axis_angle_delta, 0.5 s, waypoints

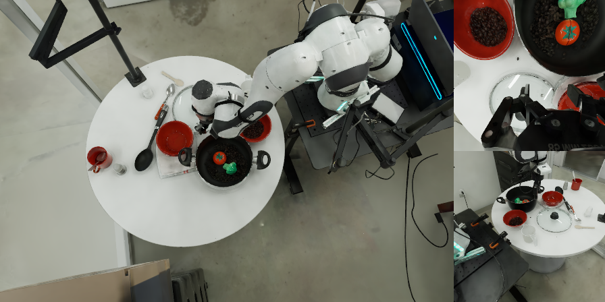R 550 -28 144, -3 0 -100, 87 50 -3, 70. Camera 626 450 1430, -8 -26 -96, -95 31 0

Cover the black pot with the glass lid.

position: 1.8 -12.5 -4.7; rotation: -0.30 -0.95 0.05 1.6; gripper: 7.0
